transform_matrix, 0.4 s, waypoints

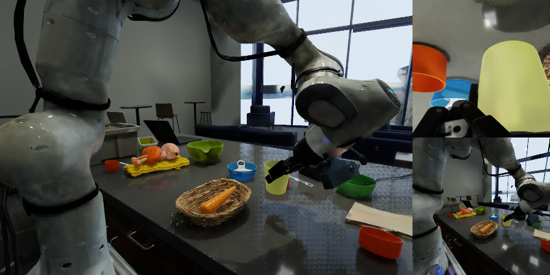R 483 -189 93, 16 69 -70, -97 23 1, 70. Camera -112 -447 342, 73 65 -20, 66 -75 -2
matrix: -0.173 -0.972 0.158 0.483 -0.683 0.234 0.692 -0.189 -0.710 0.012 -0.705 0.093; gripper: 0.070

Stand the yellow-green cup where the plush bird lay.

matrix: -0.189 -0.969 0.161 0.485 -0.678 0.247 0.692 -0.189 -0.710 0.022 -0.704 0.070; gripper: 0.030
